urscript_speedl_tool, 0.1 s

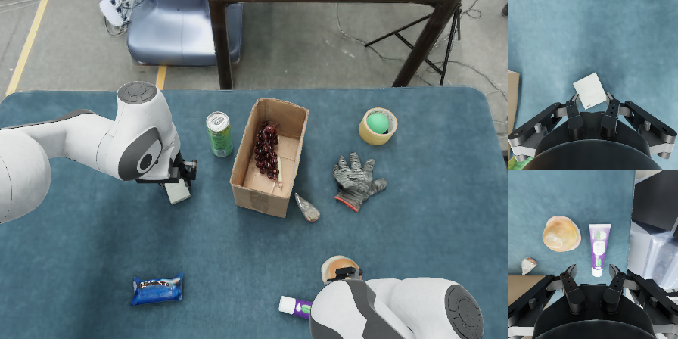R 157 780 26, -33 94 6, -21 -1 -98, 68. L -201 849 322, 2 99 -15, -100 2 0, 53. Camera 871, 0 92 39, 100 0 0

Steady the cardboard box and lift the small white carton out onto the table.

speedl(in_tool([0.004, 0.018, 0.014, 0.00, 0.05, -0.02]), a=5) # right
rq_move(52) # right
speedl(in_tool([0.000, 0.000, 0.000, 0.00, 0.00, 0.00]), a=5) # left
rq_move(210) # left
